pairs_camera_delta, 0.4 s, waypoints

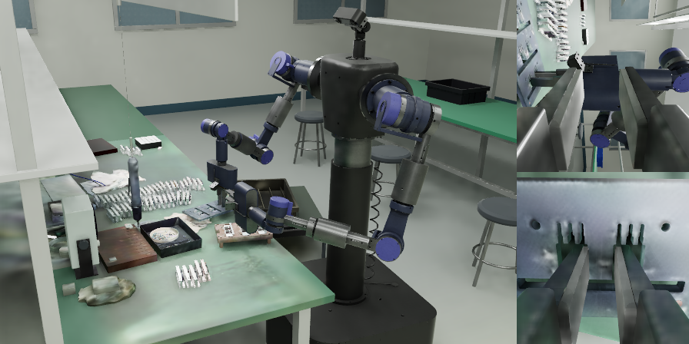R -149 128 2174, -2 94 33, -68 -25 69, 14. L -105 84 1894, -50 -29 82, -1 -94 -34, 20. Camera 903, 0 -94 -34

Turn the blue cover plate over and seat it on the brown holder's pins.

R: position x=-1 y=-21 z=-8 rotation rx=-0.4 ry=+0.0 rz=+0.2 grip=-14 | L: grip=-1
